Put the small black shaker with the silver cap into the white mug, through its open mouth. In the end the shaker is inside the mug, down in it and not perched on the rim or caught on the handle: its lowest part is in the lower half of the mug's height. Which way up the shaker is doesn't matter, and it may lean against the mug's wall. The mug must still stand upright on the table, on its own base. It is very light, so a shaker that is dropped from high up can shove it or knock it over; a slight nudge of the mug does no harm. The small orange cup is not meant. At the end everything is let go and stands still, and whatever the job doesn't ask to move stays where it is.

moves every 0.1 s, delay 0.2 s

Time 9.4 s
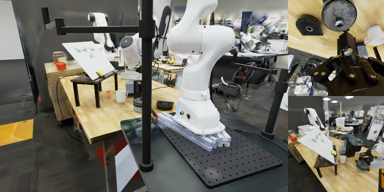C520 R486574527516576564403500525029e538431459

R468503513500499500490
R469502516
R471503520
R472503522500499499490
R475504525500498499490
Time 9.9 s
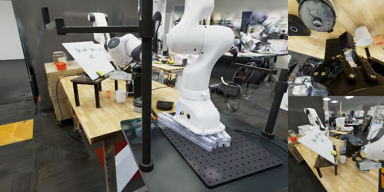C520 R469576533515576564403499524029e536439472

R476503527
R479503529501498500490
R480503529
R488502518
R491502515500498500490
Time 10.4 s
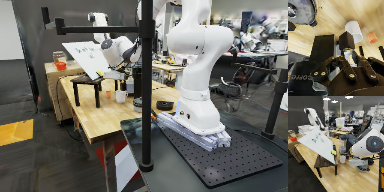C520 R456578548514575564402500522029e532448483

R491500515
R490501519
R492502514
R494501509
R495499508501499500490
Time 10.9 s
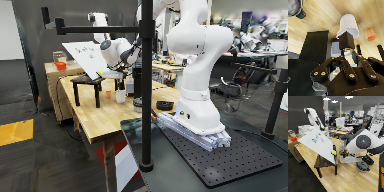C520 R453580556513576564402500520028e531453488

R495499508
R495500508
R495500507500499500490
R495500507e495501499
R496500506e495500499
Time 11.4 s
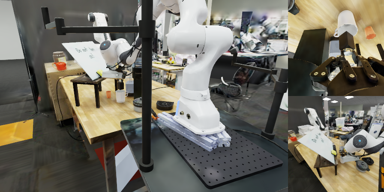C520 R451580560513575564402500519028e530456489

R497499504
R498498500
R499499499
R498499499
R498498499
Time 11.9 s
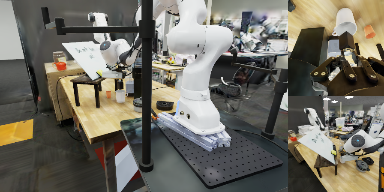C520 R450580562513575564402500519028e529456489

R499498500
R499498500
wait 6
R500512498
R500524496
R499532497
R499527502
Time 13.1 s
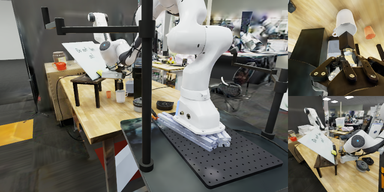C520 R451584560513576564402501519028e528458490

R498515504
R498512502
R498513501
R499514501
R499511502
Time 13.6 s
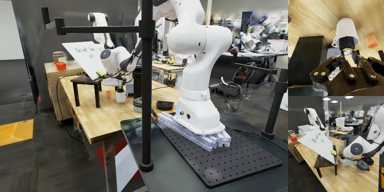C520 R450594560513576564402500519028e526464494

R499505502
R499505501
R499507501
R499509502
R499508502
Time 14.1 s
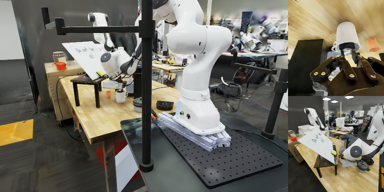C520 R450597560513576564402500519028e525467495

R498506502
R499503501
R499502501
hold
hold
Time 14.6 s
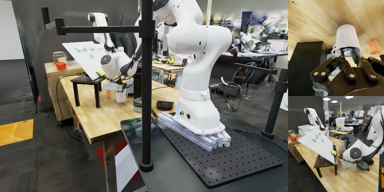C520 R450600560513576564402500519028e524469496

hold
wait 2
R499500501500499500514
R499499500500499500507
R500499500500500500507
hold
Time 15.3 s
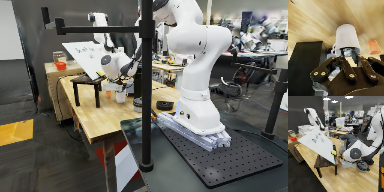C520 R450600561512575565402500518032e524469496

R500492500
R500484500
R501474499
R502470497
R500469487499500500540
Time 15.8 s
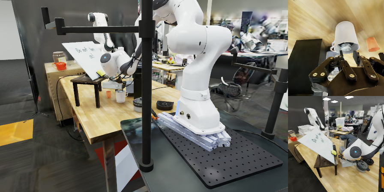C520 R450594561512575565402500518035e525465494

R498469479499500500540
R498473476500500500540
R499476480500500499540
R501489489499500500530
R502497497499500500521
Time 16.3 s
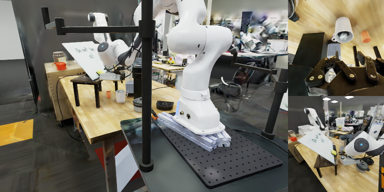C520 R448580554512575565402500518062e528455488

R502502500500500500512
hold
hold
hold
hold
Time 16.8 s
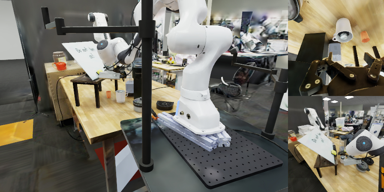C520 R448579552512575565402500518088e528453486

hold
hold
hold
hold
hold
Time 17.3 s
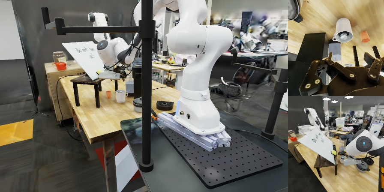C520 R448579552512575565402500518088e528453486

hold
hold
hold
hold
hold
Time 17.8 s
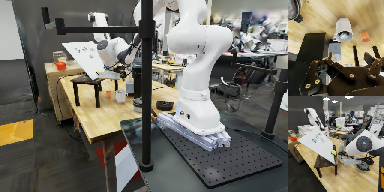C520 R448579552512575565402500518088e528453486

hold
hold
hold
hold
hold
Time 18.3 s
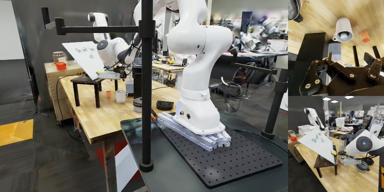C520 R448579552512575565402500518088e528453486

done
